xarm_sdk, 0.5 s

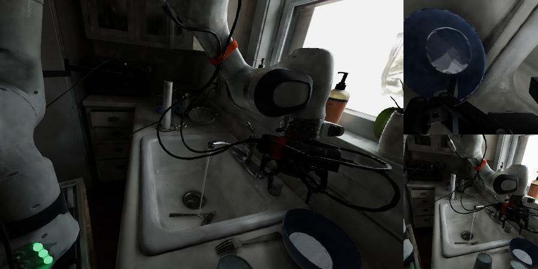R 530 -297 134, 5 -17 -98, -26 95 -17, 88. Camera 122 -419 441, 56 71 -42, 81 -58 11
arm.set_servo_cartesian([530.3, -297.2, 133.7, -170.0, 0.3, -164.5])
arm.set_gripper_position(844)

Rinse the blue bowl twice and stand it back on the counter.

arm.set_servo_cartesian([528.0, -297.3, 138.0, -170.0, -0.2, -165.3])
arm.set_gripper_position(850)
